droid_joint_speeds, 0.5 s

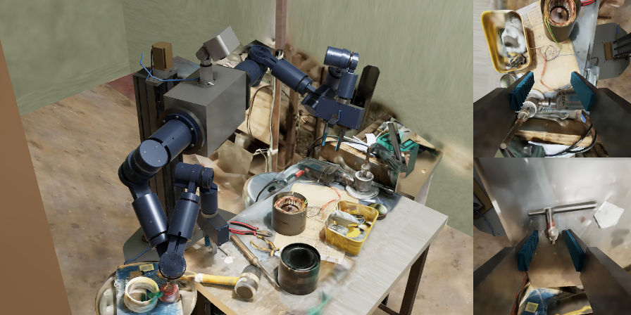R joints 140 -65 33 142 76 -121 -140, 256 -319 23, -3 5 -100, 88 -47 -5, 36. L joints -159 -99 127 -84 -64 120 26, 497 139 240, -6 -34 -94, -99 17 0, 51. Torso joints 448. Base. Head 5 58. Camera 940 -1459 1295, -38 73 -56, 89 46 0

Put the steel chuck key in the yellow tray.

[-0.04, 0.05, -0.08, 0.00, -0.10, 0.08, -0.05, 0.71, 0.00, 0.00, 0.00, 0.00, 0.00, 0.00, 0.00, 0.45, 0.000, 0.000, 0.000, 0.000, 0.00, 0.00]
